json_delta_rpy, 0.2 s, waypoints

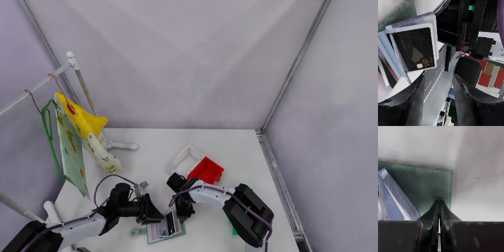R 180 -28 17, -6 21 -98, 19 -96 -22, 0. L 169 62 88, 15 -89 -42, 5 -42 91, 33. Camera -59 -36 893, 68 -3 -73, -1 -100 3

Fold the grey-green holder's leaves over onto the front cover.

{"right": {"position": {"x": -0.3, "y": 0.0, "z": -3.0}, "rotation": {"roll": -0.2, "pitch": -0.2, "yaw": 0.0}}, "left": {"position": {"x": -2.1, "y": 2.6, "z": -15.1}, "rotation": {"roll": 3.0, "pitch": 2.4, "yaw": 1.5}, "grip": 0.38}}
